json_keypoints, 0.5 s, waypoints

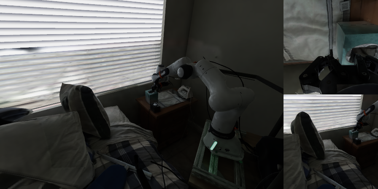R 665 -498 108, 21 -15 -97, 57 82 0, 48. Camera 98 761 816, 45 -75 -48, -86 -51 0
{"arm": {"points": [639.5, -480.5, 223.9, 645.2, -526.2, 107.9, 684.5, -470.2, 108.0]}}

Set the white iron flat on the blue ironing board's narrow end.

{"arm": {"points": [616.9, -454.5, 301.6, 604.1, -510.3, 190.8, 647.2, -458.3, 180.7]}}
